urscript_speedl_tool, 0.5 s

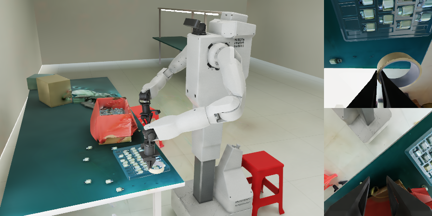R -104 841 1971, 10 99 -6, -36 -2 -93, 41. L -69 857 1392, -1 100 2, 94 1 35, 9. Camera 951, 0 34 94, 100 0 0

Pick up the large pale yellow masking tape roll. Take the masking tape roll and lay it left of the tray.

speedl(in_tool([-0.129, -0.145, 0.055, -0.14, -1.03, -0.66]), a=5) # right
rq_move(136) # right
speedl(in_tool([-0.004, 0.002, 0.047, 0.00, -0.02, 0.01]), a=5) # left
rq_move(255) # left
